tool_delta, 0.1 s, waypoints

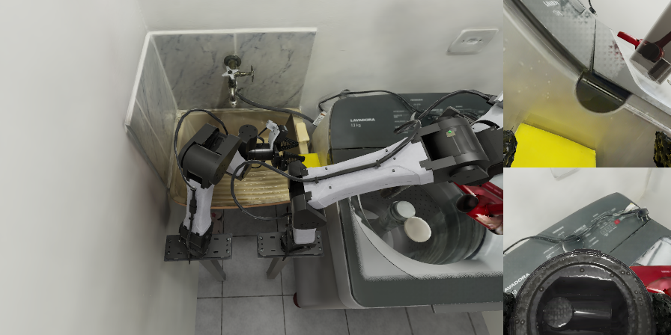R 440 445 321, 56 46 69, 76 5 -65, 87. L 162 767 466, 100 7 7, 9 -43 -90, 90. Camera 1088, 1 88 47, 100 -1 0

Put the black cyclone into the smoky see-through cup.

R477497515501500500476 L500499500500500500501
